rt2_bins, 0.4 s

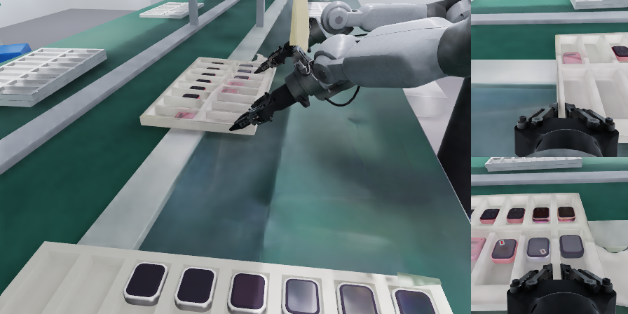R 592 -287 38, 80 2 -60, 1 -100 -1, 14. L 578 140 40, 80 1 -59, 1 -100 0, 13. Camera 408 864 425, 19 -82 -54, -98 -22 -1

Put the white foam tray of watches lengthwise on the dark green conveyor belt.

0 128 128 128 128 128 128 255 128 128 128 128 128 128 255
